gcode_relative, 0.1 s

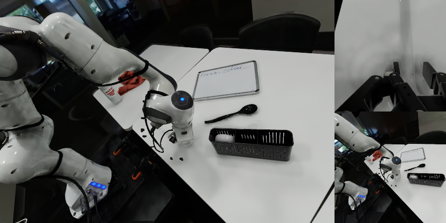R 408 -132 32, -5 47 -88, 99 11 1, 40. Camera 223 -635 647, 29 72 -63, 66 -63 -42

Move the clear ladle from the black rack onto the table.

G91 G1 X0.5 Y-1.7 Z22.4 A0.2 B0.0 C0.1 S72.4
